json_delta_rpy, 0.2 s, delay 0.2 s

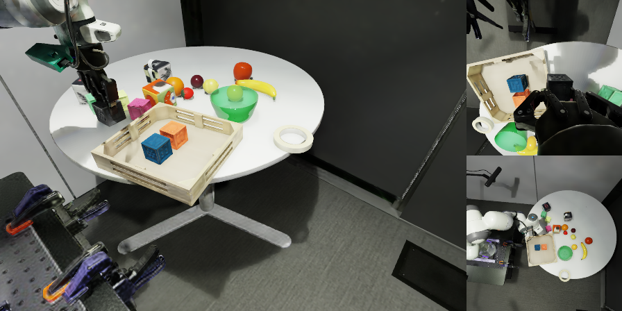R 435 221 121, 0 -4 -100, -5 100 -4, 48. Camera 190 -440 483, 57 50 -65, 65 -76 -1

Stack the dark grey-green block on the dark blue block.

{"arm": {"position": {"x": 4.7, "y": -18.1, "z": 1.5}, "rotation": {"roll": -0.2, "pitch": -0.2, "yaw": 0.8}, "grip": 0.10}}
